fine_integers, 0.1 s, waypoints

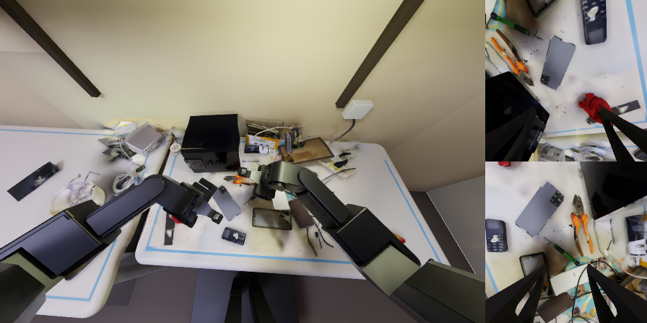R 417 -36 131, 17 26 -95, 96 -24 11, 65. L 347 165 134, 18 -11 -98, -84 51 -21, 99. Base. Camera 216 27 662, 50 0 -87, 1 -100 1
41692,-3599,13085,-23593,-18691,-4567,6545,34686,16464,13422,-14872,26343,-2794,9912,0,0,0

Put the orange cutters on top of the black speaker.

41776,-3422,12972,-23601,-18629,-4549,6548,34705,16446,13435,-14936,26290,-2865,9899,-35,17,0
